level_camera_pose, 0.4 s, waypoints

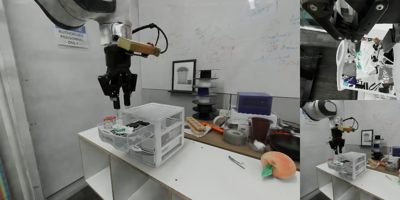R -90 90 413, 1 100 1, 55 -1 83, 42. Camera 318, -1 19 98, 100 4 0
R477523353501600501555499583042

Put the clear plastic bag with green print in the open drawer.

R477522353500600500555500583042
